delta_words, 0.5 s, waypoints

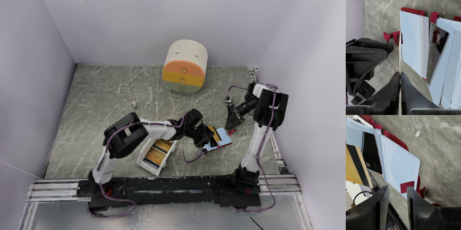R 324 901 474, -74 61 -29, 57 79 22, 23. L 228 865 411, 86 50 -10, -51 84 -20, 1. Camera 938, 4 86 51, 100 -4 0

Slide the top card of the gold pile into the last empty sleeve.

R right 0 tipaway 0 open 1 L right 3 up 5 away 2 tipaway 1 tipright 2 close 1
